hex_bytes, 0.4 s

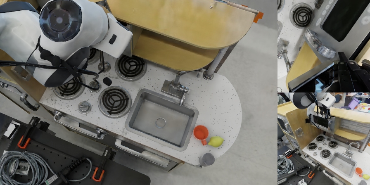R -70 674 434, 14 85 50, -20 -47 86, 0. Camera 1081, 0 94 34, 100 0 0

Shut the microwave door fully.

7FE7FF7F8800800800FEA
